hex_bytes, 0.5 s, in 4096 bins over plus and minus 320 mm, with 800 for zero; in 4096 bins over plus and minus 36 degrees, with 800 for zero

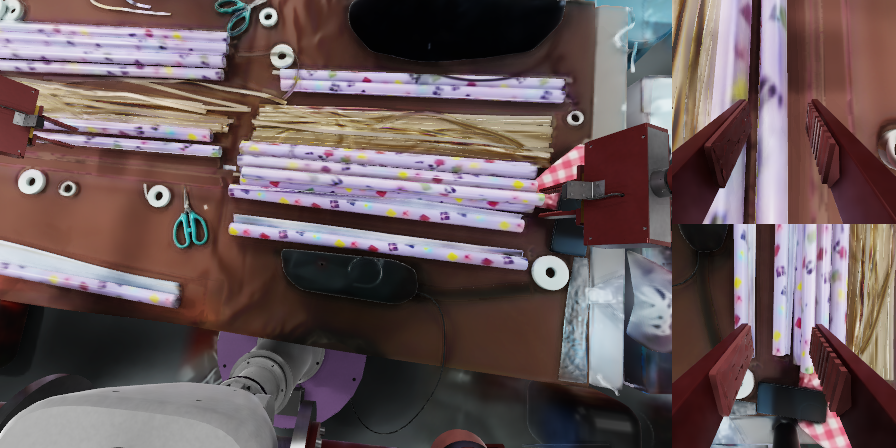R 344 597 122, -35 94 4, 11 0 99, 37. L -705 761 336, 53 85 -5, -10 1 -99, 37. Base. Camera 820, -5 99 14, 100 5 0

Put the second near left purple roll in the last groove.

80080080080080080097B7A97F788F80080080098D800800800
